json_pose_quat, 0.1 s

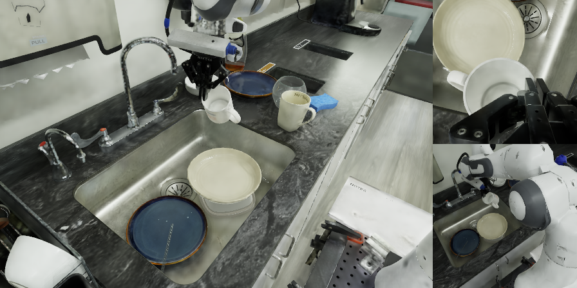R 621 -70 161, 0 9 -100, 96 27 3, 7. Camera 205 449 542, 44 -63 -64, -80 -60 5
{"arm": {"position": [0.621, -0.070, 0.161], "rotation": [0.027, -0.601, -0.798, -0.038], "gripper": 0.007}}

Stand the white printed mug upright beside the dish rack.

{"arm": {"position": [0.605, -0.017, 0.164], "rotation": [0.075, -0.599, -0.793, -0.079], "gripper": 0.000}}
